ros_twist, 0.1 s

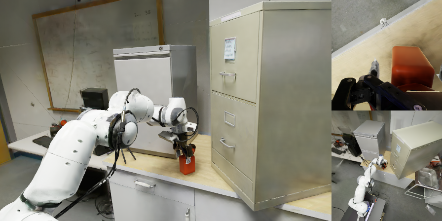R 739 -24 79, 1 -7 -100, 46 89 -6, 83. Camera -177 -528 627, 81 53 -25, 53 -84 -6

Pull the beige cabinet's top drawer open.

twist: {linear: {x: -0.048, y: 0.019, z: 0.175}, angular: {x: -0.06, y: 0.02, z: 0.08}}
gripper: {position: 0.083}
